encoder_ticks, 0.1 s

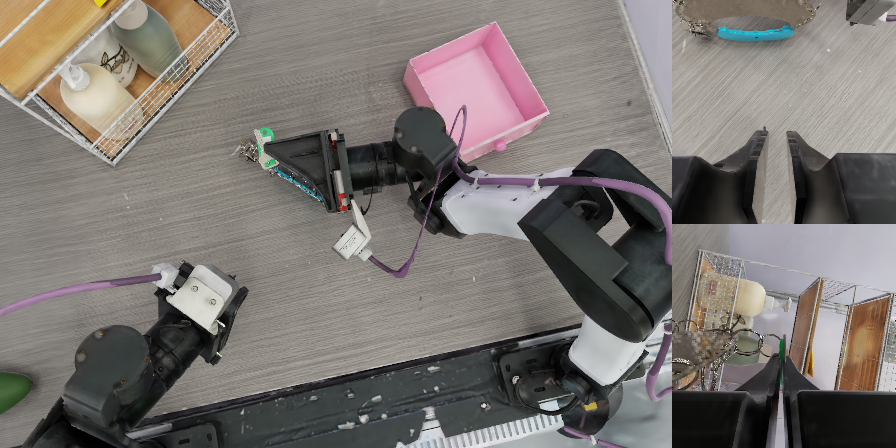R joints 30 117 48 65 -57 -106, 357 40 159, 6 100 -3, -22 5 97, 4. L joints -36 42 25 -12 10 5, 202 124 145, 58 -65 -49, -74 -67 1, 14. Camera 141 5 764, 18 -4 -98, -22 -98 0
2387,3375,2595,2784,1404,839,4,1636,2531,2327,1917,2165,2106,14

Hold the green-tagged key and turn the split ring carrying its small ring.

2430,3355,2555,2799,1453,854,0,1636,2531,2327,1917,2165,2105,14
